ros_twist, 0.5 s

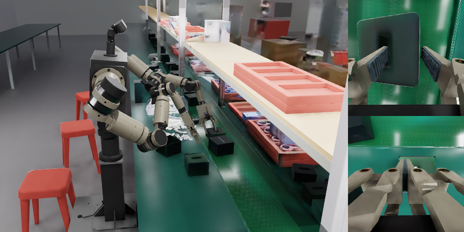R 431 -238 157, 44 0 -90, 0 -100 0, 0. L 604 158 32, 27 -31 -91, -96 -12 -24, 52. Camera 93 -1769 858, 13 93 -34, 99 -14 0

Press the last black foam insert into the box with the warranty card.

right_twist: {linear: {x: 0.000, y: 0.000, z: 0.000}, angular: {x: 0.00, y: 0.00, z: 0.00}}
right_gripper: {position: 0.000}
left_twist: {linear: {x: 0.000, y: -0.001, z: 0.001}, angular: {x: 0.00, y: 0.00, z: 0.00}}
left_gripper: {position: 0.000}
